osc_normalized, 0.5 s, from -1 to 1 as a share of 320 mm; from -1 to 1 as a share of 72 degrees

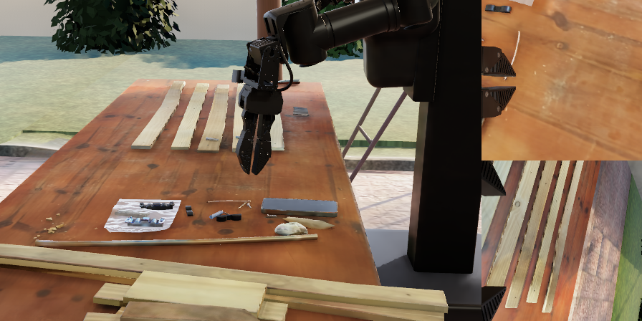R 268 -453 255, 75 29 -60, 37 -93 1, 108. L 327 664 67, 11 10 -99, -92 -35 -14, 13. Camera 254 2121 516, 6 -96 -29, -100 -7 1

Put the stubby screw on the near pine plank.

[0.000, 0.000, 0.000, 0.000, 0.000, 0.000, -1.00, -0.022, 0.188, -0.026, 0.024, 0.025, -0.043, 0.77]
